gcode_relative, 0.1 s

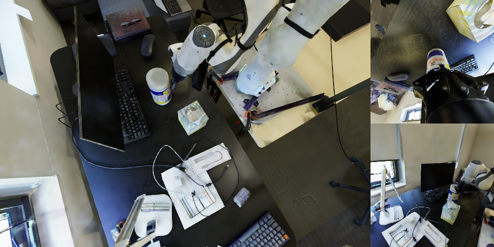R 411 -147 174, 26 -23 -94, 71 71 2, 1. Camera 562 235 873, -16 -24 -96, -87 49 2

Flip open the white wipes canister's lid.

G91 G1 X0.8 Y-0.9 Z5.9 A0.0 B0.0 C0.0 S0.2
